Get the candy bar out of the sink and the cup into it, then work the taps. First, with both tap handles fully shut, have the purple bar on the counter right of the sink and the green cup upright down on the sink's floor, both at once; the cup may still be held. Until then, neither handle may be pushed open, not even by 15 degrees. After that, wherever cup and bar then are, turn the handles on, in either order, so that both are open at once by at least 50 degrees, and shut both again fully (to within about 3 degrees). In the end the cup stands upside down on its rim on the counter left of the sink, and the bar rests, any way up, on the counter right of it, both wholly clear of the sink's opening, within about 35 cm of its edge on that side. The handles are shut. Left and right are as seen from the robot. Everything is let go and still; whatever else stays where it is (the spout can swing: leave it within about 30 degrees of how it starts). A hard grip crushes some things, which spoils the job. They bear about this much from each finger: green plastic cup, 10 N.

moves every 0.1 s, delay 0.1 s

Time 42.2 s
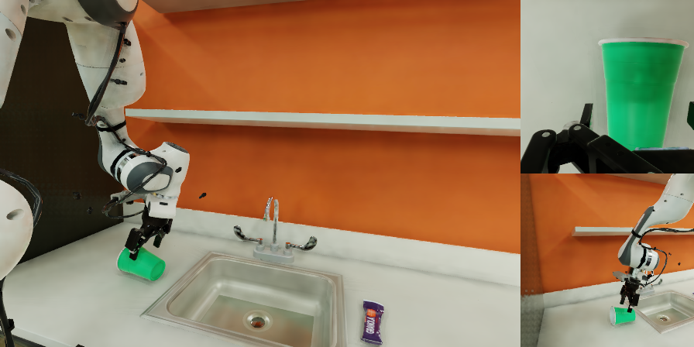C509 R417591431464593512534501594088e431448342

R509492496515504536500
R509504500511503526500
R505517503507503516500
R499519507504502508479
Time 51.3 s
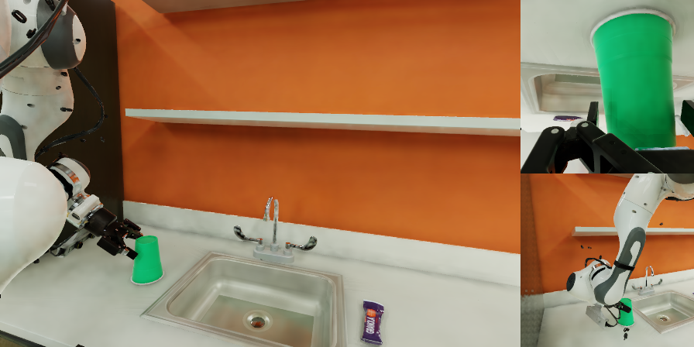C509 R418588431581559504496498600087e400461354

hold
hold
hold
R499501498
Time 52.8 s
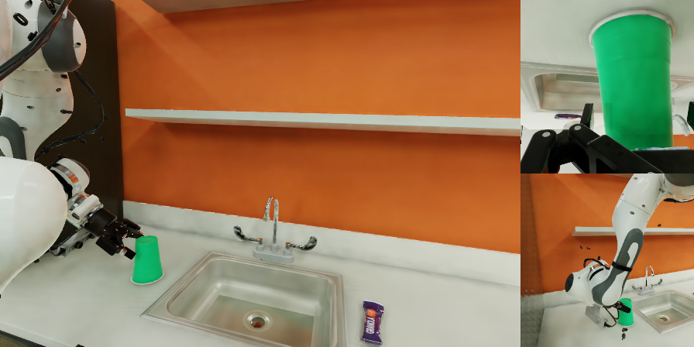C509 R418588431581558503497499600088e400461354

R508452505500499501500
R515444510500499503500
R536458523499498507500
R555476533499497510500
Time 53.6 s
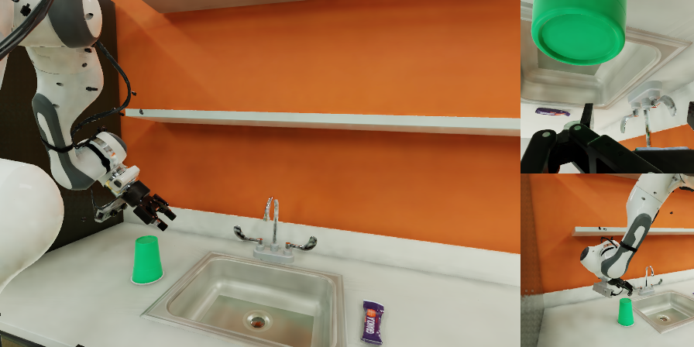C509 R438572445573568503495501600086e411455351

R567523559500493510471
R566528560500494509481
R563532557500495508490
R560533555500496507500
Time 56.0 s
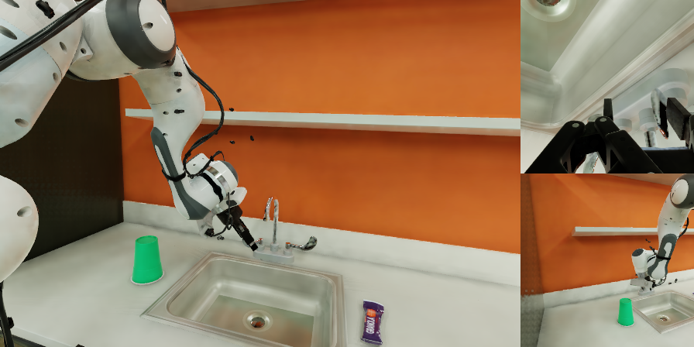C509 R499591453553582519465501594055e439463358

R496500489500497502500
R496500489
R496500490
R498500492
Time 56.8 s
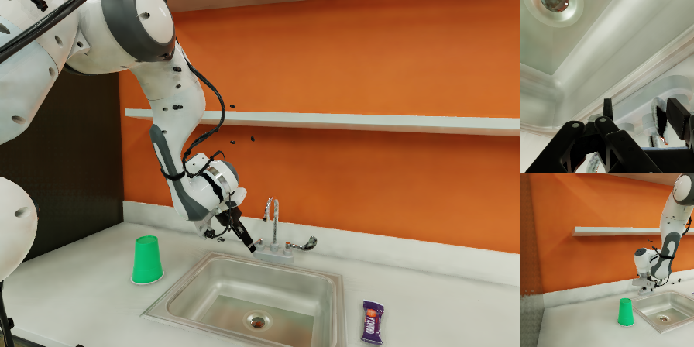C509 R498591450551583520462501593055e439461356

R502500503
R502500503
R502500503
R502500503
R502500503
R502500503
R501500503
R501500503
R501500503
R491495500501501499500
R481491496
R466483488501502499500
R455476479500503499500
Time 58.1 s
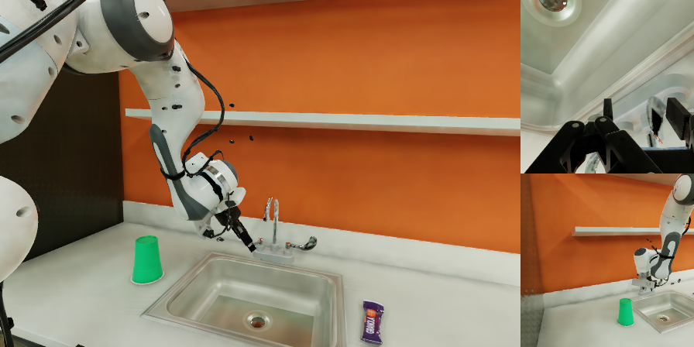C509 R496590451552583521462500593055e439460355

R468476459502510506500
R487479441504516514500
R516487427507524524500
R535494421509528531500
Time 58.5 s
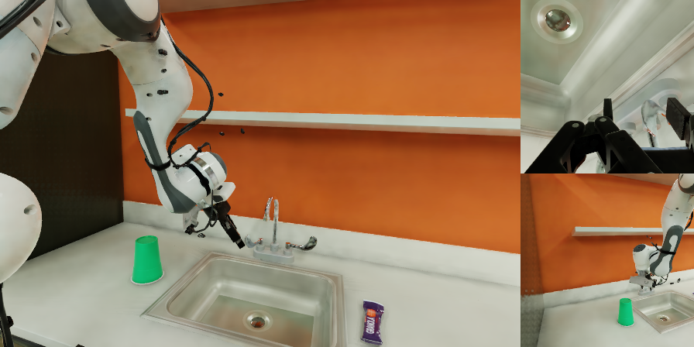C509 R490585444548585520472494596055e437454349

R544498433510527533500
R532499454508519525500
R531499467509517524500
R513501482507512518500
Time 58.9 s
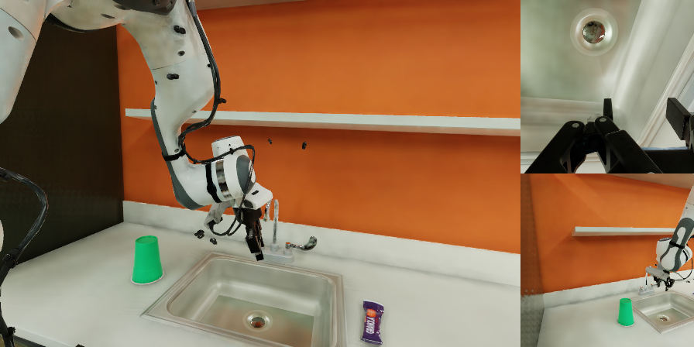C509 R507584426527595518503481598055e447450338

R525501488509515523500
R540501490510520528500
R557502493511524534500
R568503497513526536500
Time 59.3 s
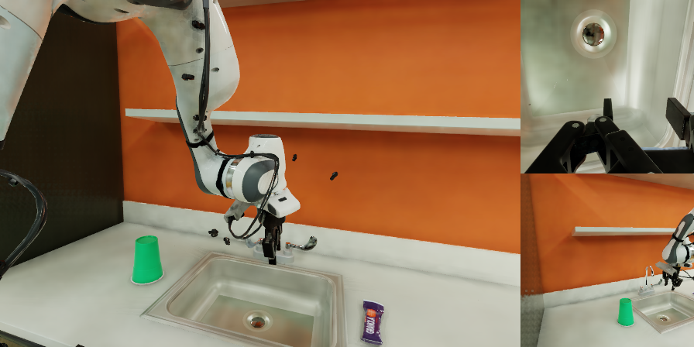C509 R518583419510597523528475593055e457451332

R569505513514526537500
R565506529516526538500
R556506556516525538500
R550505576517525537500
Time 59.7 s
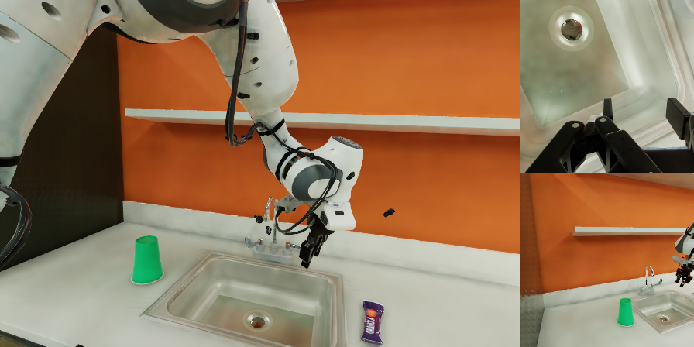C509 R541582416488593534562480576055e473460328

R542505590516524534500
R537505596515523532500
R517511586512516525500
R502514575509511518500
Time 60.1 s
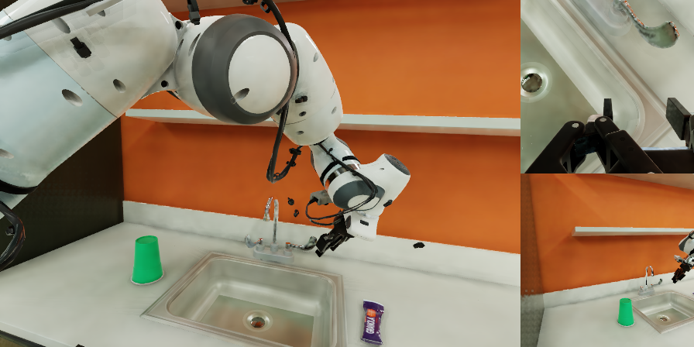C509 R555584435473582550582493556055e487480333

R485515561507506512500
R474515551505503508500
R474509539504501506500
R480504530503501505500
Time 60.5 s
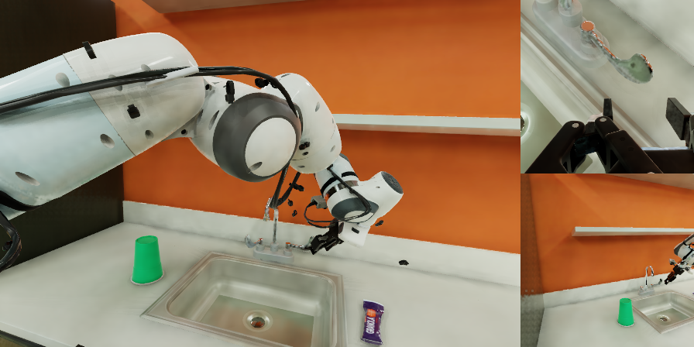C509 R553591449469577555586498551055e490493340

R482499511503503504500
R481495495502505503500
R472495484502507503500
R461493475501507503500
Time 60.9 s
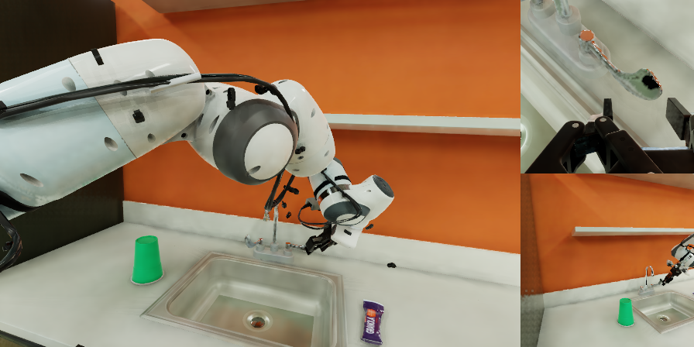C509 R551593452470577557588498548055e489493341

R449490474501506503500
R442489474500505502500
R437489478499505502500
R436490482499505501500
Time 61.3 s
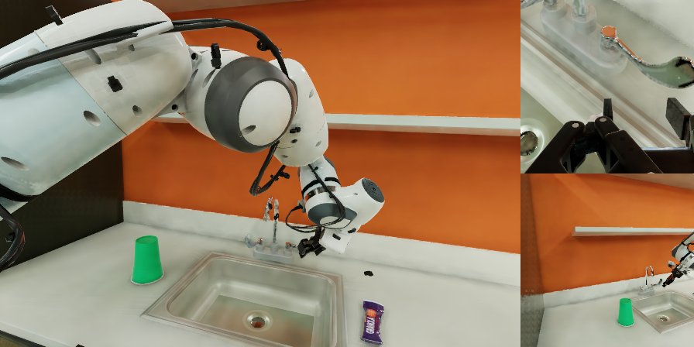C509 R543593446474576559591499541055e487483337

R441491487499503501500
R448492491
R462493492
R474494494
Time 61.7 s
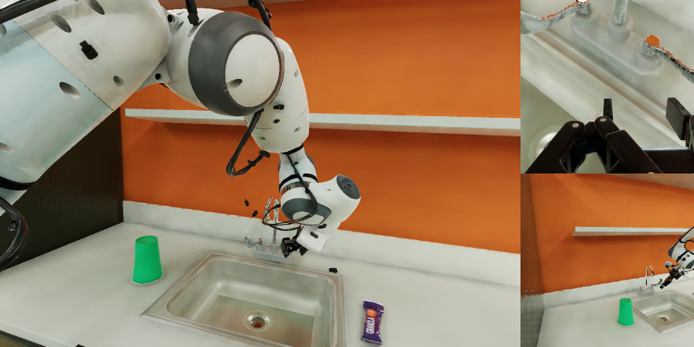C509 R531592444476577559593500538055e482474335

R482494496
R485494498
R486495499
R486495499
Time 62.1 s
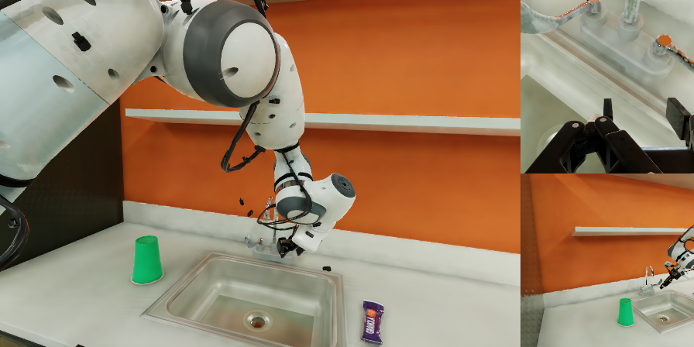C509 R528592443476577559593500537055e481472335

R488495499
R491495500
R496497500
hold
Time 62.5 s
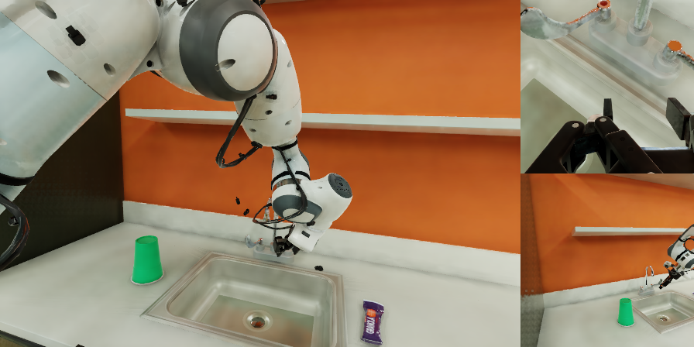C509 R525591443475577559593500538055e480470334

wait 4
R501501502
R500501502
R500501502
R501501502
R501501501
R501501501
R515496494501499500500
R528490487502497501500
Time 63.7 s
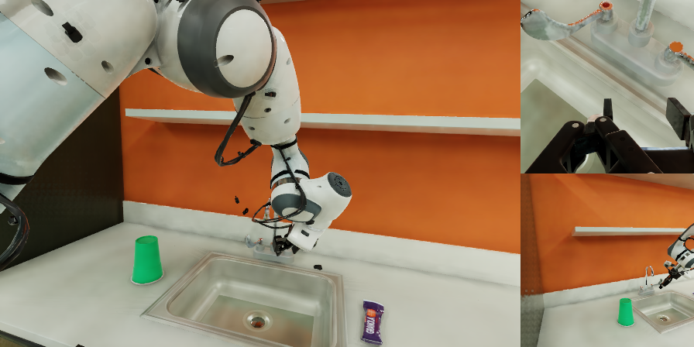C509 R525590442475577559593500538055e480470334

R544484481503496502500
R553481476504494503500
R557483485505494503500
R556488497506495504500
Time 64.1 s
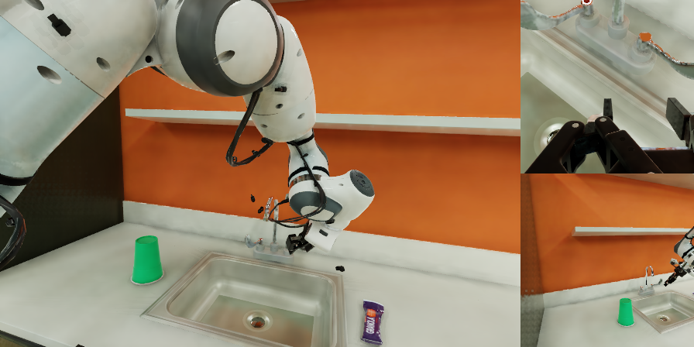C509 R537585437474574562592499539055e482471331

R549496515507498504500
R544503528507500505500
R536509536506501504500
R530511540506502505500
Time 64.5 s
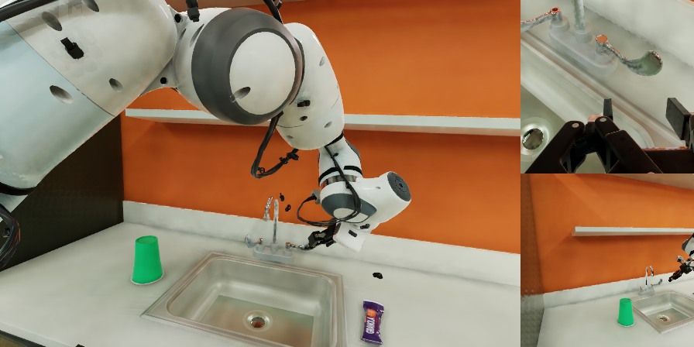C509 R551581439473568568592498539055e488478330

R513514537503502505500
R499516533501501504500
R488517529500500504500
R484516527
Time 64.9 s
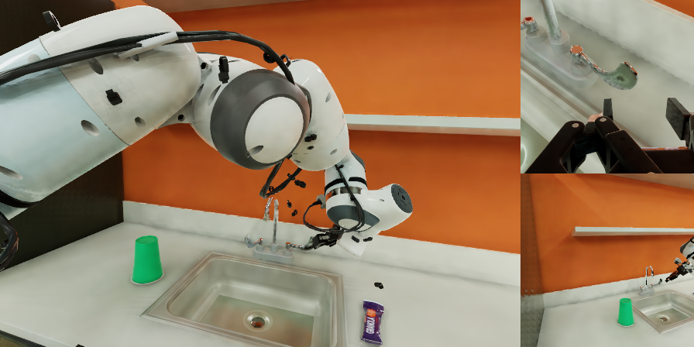C509 R555586448472564571592498538055e491488334

R485515525
R486515523
R491511517
R497507511
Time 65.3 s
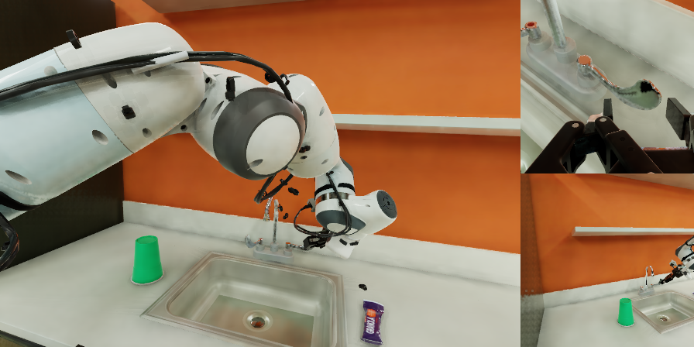C509 R548590455471564571592499539055e490491337

R501503507
R504501504
R504500504
R504501504
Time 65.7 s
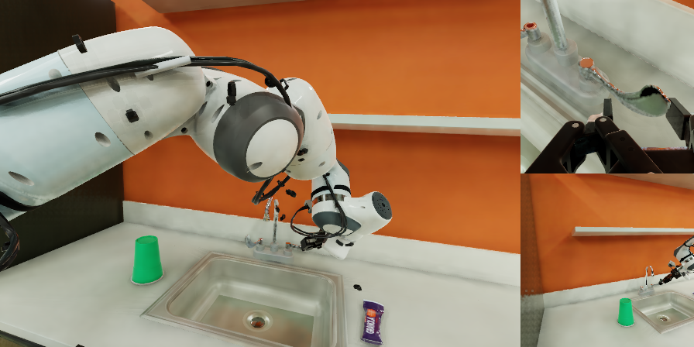C509 R548591455471564571592499539055e490492338

R503501504
R501502503
R500502502
R499502500
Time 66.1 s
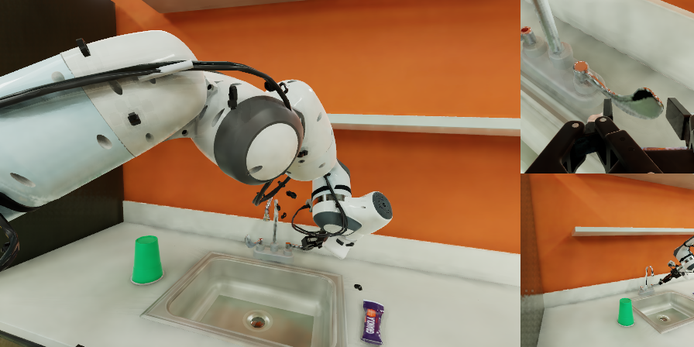C509 R549591457471564572593500537055e490493339

hold
R500501498
R500500498
R500500498
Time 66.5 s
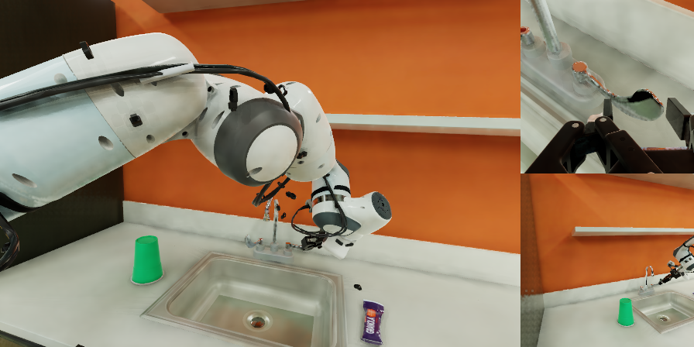C509 R549591457471564571593500537055e490493339

R499500498
R498500498
R498499499
R498499499
R496501495499498499500
R494502490498498499500
R491503486497497499500
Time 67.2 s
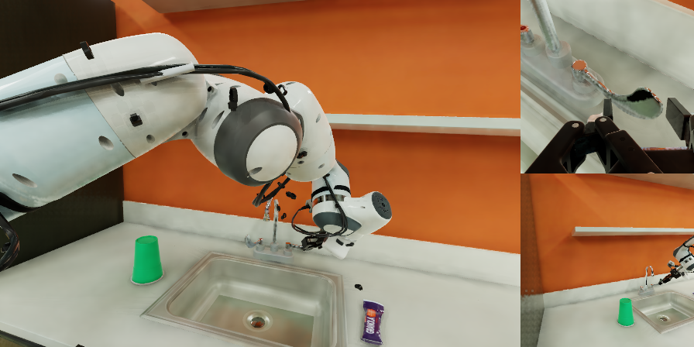C509 R549592457472564571593500537055e490493339

R488504483496497499500
R484503480495496498500
R482501479495496498500
R479499477495495497500
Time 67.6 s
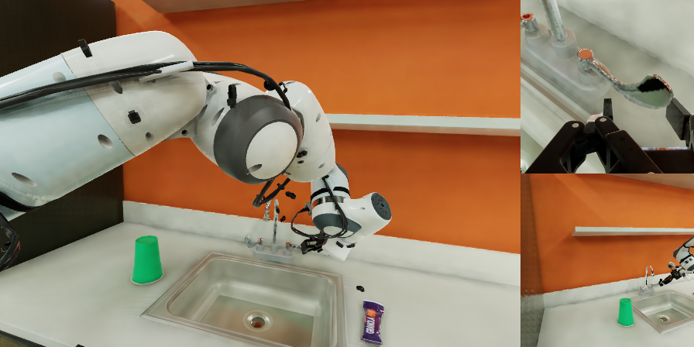C509 R548594454471567569592501539055e490492339

R477497477494495497500
R474497476494495496500
R472497476494495496500
R467496478493494495500
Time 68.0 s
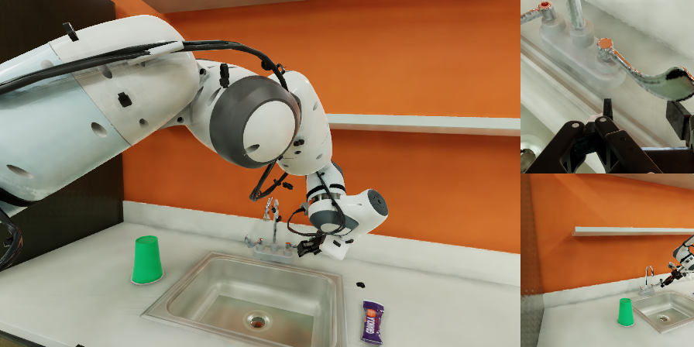C509 R544594450469570564591502541055e488488338

R462495480493493495500
R457492484493493495500
R457489486493493494500
R463489485494495494500
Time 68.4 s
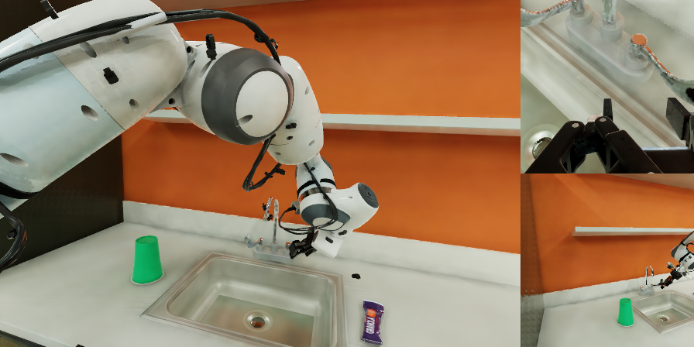C509 R534593447467575558588502547056e485481338

R469490483495497494500
R479493483496499496500
R487496484497500497500
R493498486498500497500
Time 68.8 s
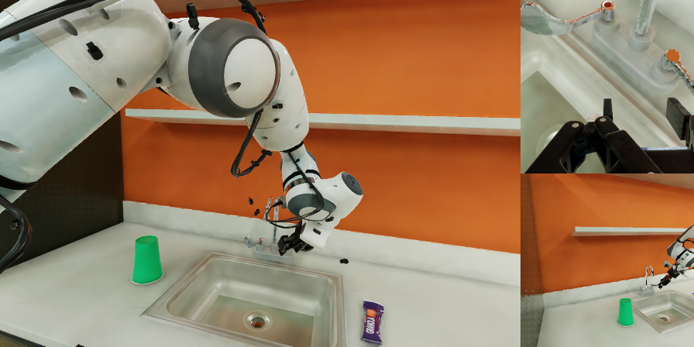C509 R527591446467577554586502550056e481475338

R495499489498500497500
R496500491
R495500493
R496499495
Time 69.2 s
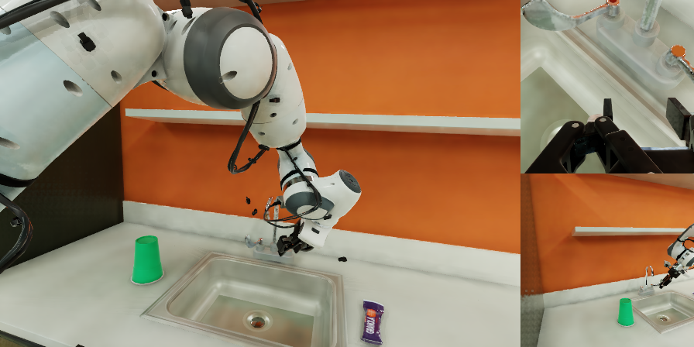C509 R527591444468578553587501550056e480473338

R497499497
hold
hold
R501501501
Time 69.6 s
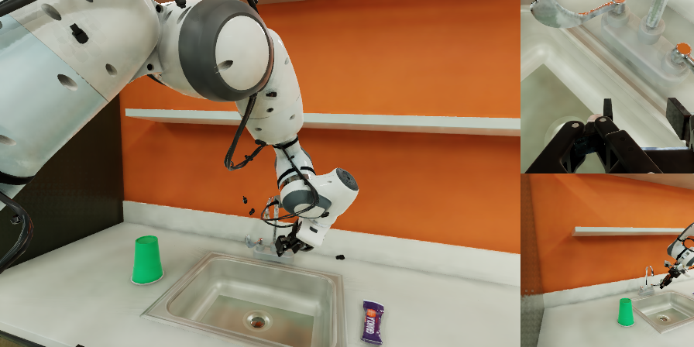C509 R526590442469579553587501550056e479471337

R501502502
R501502502
R501502502
R501502502
R501502502
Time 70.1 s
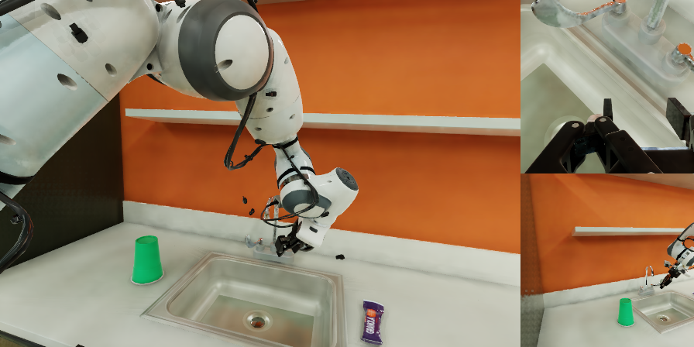C509 R526590442469579553586500550056e479471337

R501502502
R501502502
R514496496502502501500
R528491490504503502500
R542484484506505503500
R551479480507505505500
R551477487508504506500
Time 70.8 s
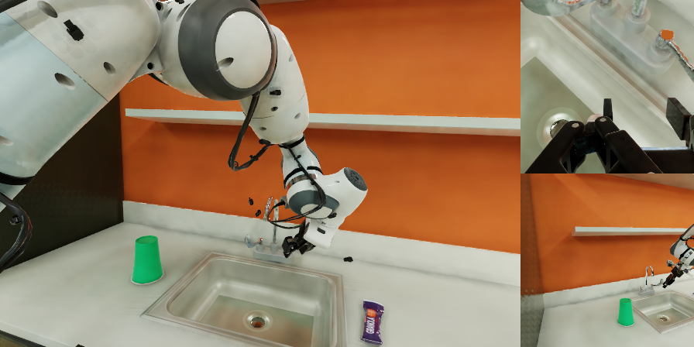C509 R535588437472579555588499547056e481472335

R549478495508503506500
R543481511508502506500
R538485523507501506500
R532489532506500505500
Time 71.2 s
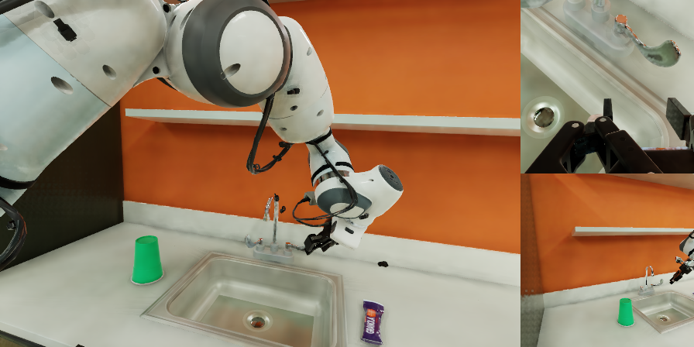C509 R548583435472576559589498545056e484475332

R530493535505500505500
R518500531503500505500
R507505527501500505500
R498509522500501504500
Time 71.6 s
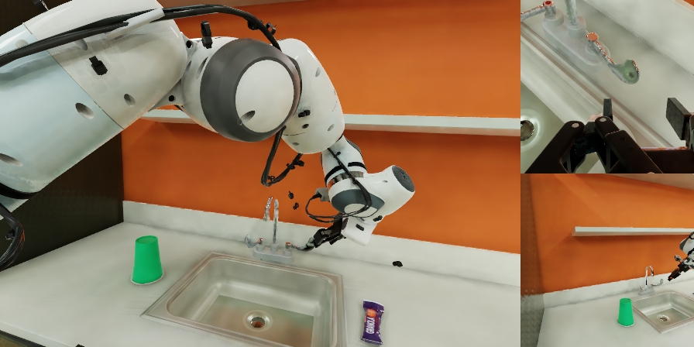C509 R554581443471572563589497545056e488483335

R493509518499501504500
R491508517499501503500
R491508517499502502500
R491509518500502502500
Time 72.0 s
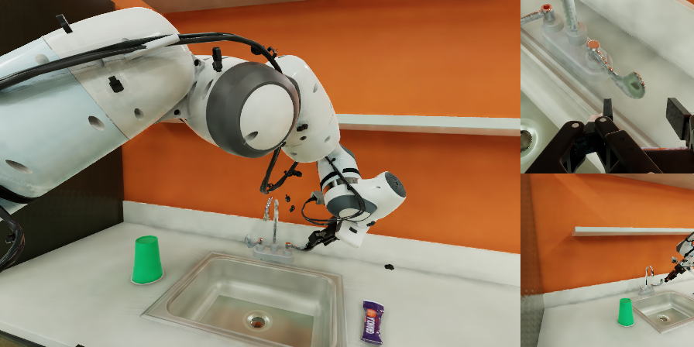C509 R551585448468572562589499546056e488487338

R489510519500503502500
R488511520500503502500
R488511521500503502500
R487510521501503503500
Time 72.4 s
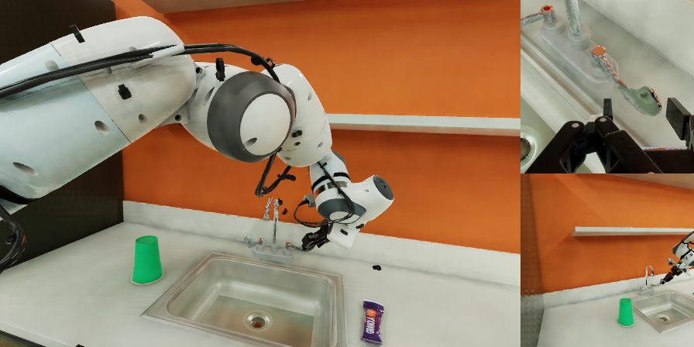C509 R547589452468572561588498547056e487488341

R487509521501504503500
R493504516501504503500
R498500511501504503500
R502496507502504503500
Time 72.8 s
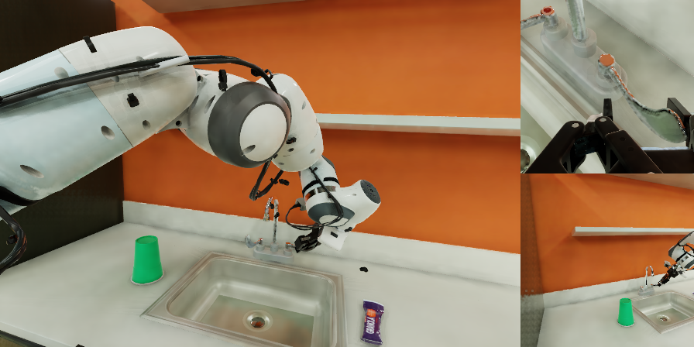C509 R542593456468573561588498548056e486490343

R503495505502504503500
R503494505502504503500
R503495505502504503500
R502495505502503503500
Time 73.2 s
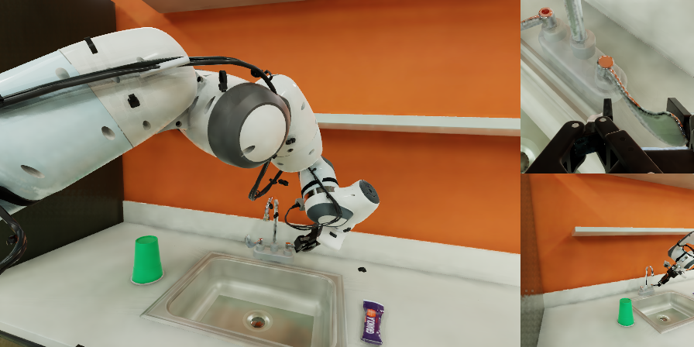C509 R542593457469573561588499547056e486490344

R502496504501502502500
R502497503
R501499501
hold
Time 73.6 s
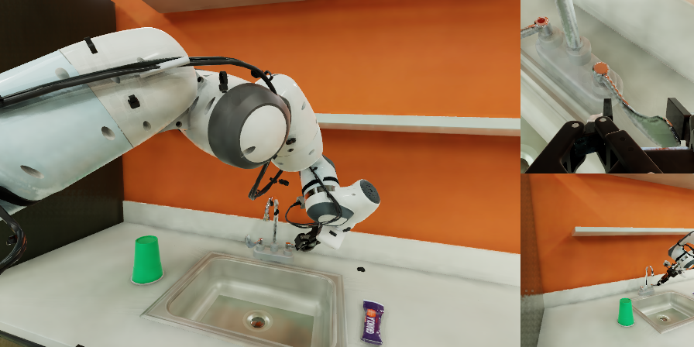C509 R543592458469572563590500544056e486490343

hold
hold
hold
hold
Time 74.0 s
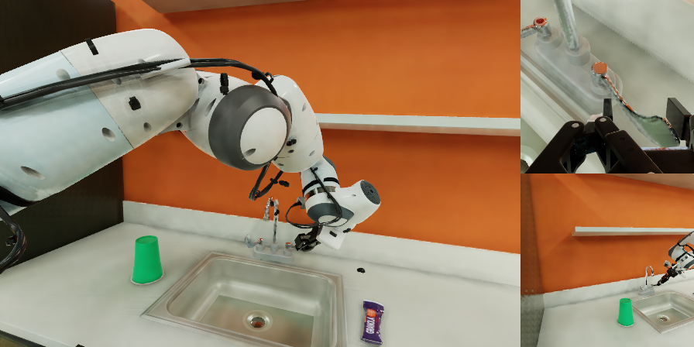C509 R543592458469571563590500544056e486491343

hold
R498502497499498500500
R496504494498496500500
R494506491497495499500
R493507488496493498500
R493508485495492497500
R492509482495491496500
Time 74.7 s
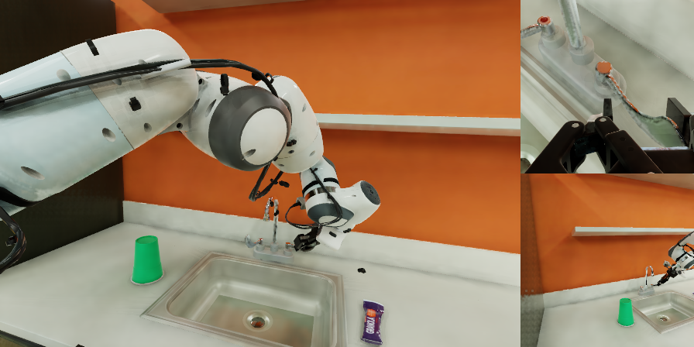C509 R542593457467572561589501546056e486491343

R491508480495490496500
R489507477494489496500
R486506475493489496500
R484504473493488496500
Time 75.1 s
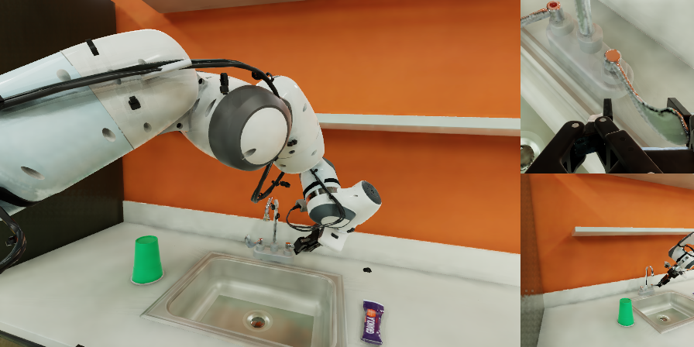C509 R541595455466574558586500551056e487491343

R481501471492488495500
R478499469492488495500
R475497469492488495500
R472496469492487495500
